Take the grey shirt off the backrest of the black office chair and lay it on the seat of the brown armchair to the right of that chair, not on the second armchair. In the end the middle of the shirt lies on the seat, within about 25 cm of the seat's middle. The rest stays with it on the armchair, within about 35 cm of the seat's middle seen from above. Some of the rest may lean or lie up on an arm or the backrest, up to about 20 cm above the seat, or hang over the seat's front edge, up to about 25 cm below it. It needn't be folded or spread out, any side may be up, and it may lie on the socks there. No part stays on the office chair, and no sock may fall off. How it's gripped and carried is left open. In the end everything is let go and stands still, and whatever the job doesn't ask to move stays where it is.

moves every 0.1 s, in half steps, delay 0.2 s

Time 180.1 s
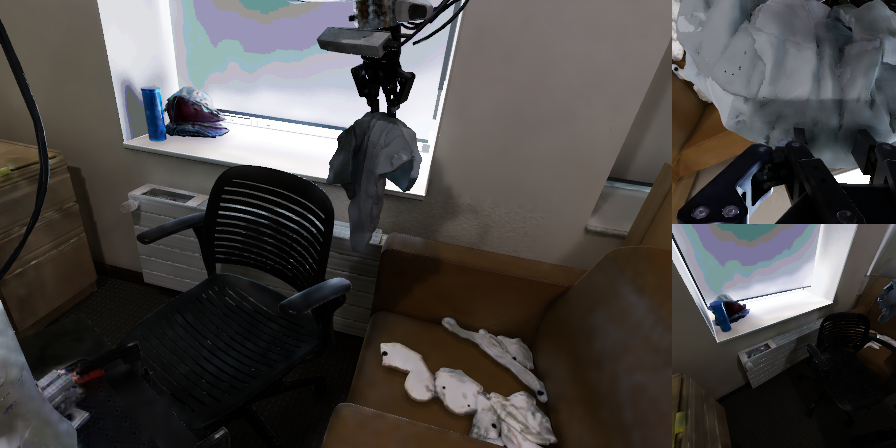C528 R531544444520596519429501571039e442464340

R550522432509514492490
R539518444507512493490
R538526443507510493490
R539532444508510491490
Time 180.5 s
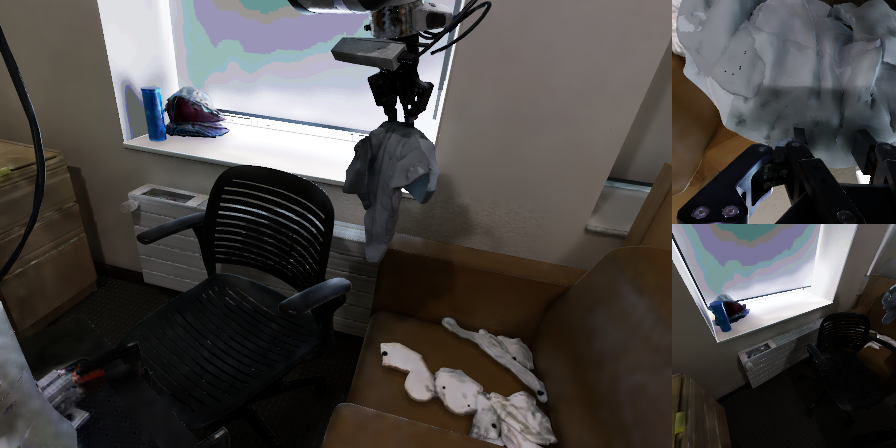C528 R539547436523595519434501575039e442463337

R544540438509512490490
R534532447508510491490
R532540448507508493490
R533546451507508493490
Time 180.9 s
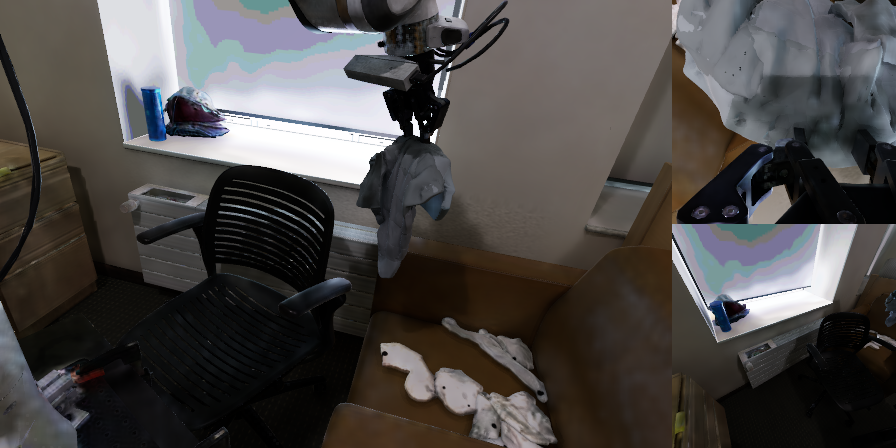C528 R546552428527594520439501579039e444463336

R539556449508508491490
R533548460507506493490
R533558463507506493490
R533566465507504493490
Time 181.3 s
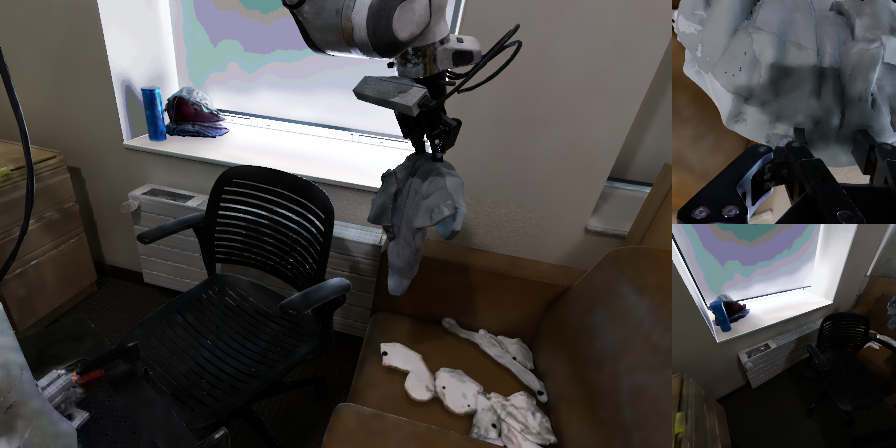C528 R552558421530593520443501582039e445463335

R536576465507504493490
R528562471507502493490
R530568473507500493490
R528572474505498491490
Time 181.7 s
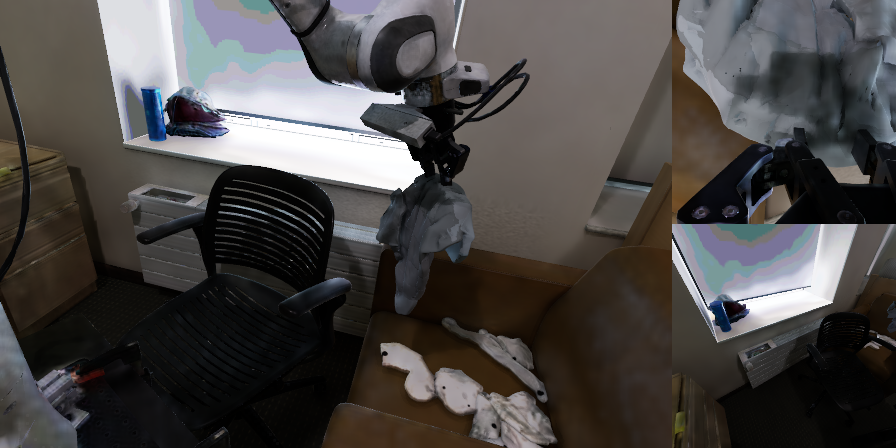C528 R557567415532592520447500585039e448465336

R528580471505498491490
R523566477504496493490
R521570479504496493490
R522574482504496493490
